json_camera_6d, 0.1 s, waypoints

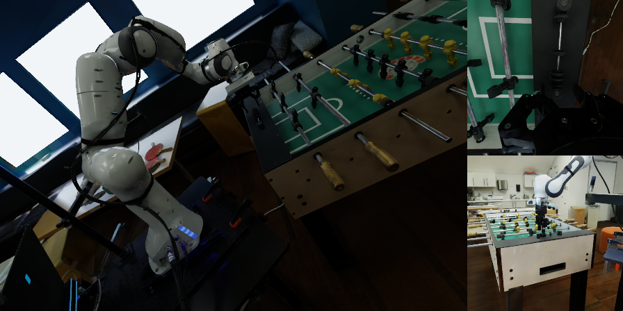R 93 -234 1205, 50 70 51, -86 47 20, 60. Camera 663, -51 -70 -51
{"arm": {"position": [0.093, -0.234, 1.205], "rotation": [0.097, 0.540, -0.836, -0.858, 0.471, 0.204], "gripper": 0.060}}

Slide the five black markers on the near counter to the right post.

{"arm": {"position": [0.103, -0.224, 1.216], "rotation": [0.088, 0.544, -0.834, -0.857, 0.468, 0.214], "gripper": 0.060}}
